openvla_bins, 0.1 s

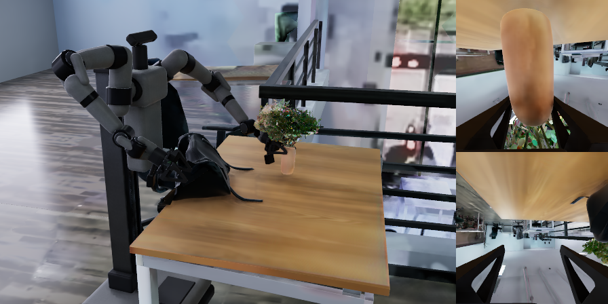R -141 75 1609, 84 53 12, 9 -34 93, 89. L 258 -8 2006, 70 43 -57, 70 -24 67, 57. Camera 817, 0 -94 -34

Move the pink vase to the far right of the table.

128 128 128 128 128 128 255 126 131 120 128 130 128 48
